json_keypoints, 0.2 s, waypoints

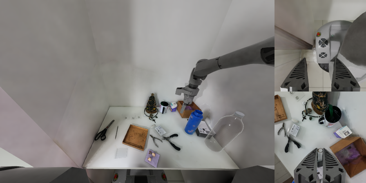R 399 -364 138, 3 3 -100, 82 -57 0, 21. L -53 224 -292, 18 0 -98, 0 -100 0, 119. Base. Camera -114 23 631, 87 0 -50, 0 -100 0
{"right": {"points": [396.1, -368.1, 258.2, 382.1, -352.4, 138.2, 416.0, -376.3, 138.3]}, "left": {"points": [-74.1, 224.0, -173.7, -52.4, 154.7, -291.8, -52.8, 293.8, -291.6]}, "base": [0.0, 0.0, 0.000]}

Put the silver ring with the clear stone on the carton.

{"right": {"points": [395.7, -415.5, 259.0, 384.0, -402.2, 138.8, 414.6, -423.7, 139.3]}, "left": {"points": [-74.2, 223.9, -173.7, -52.6, 154.6, -291.9, -52.9, 293.7, -291.7]}, "base": [-0.3, -0.2, 0.000]}
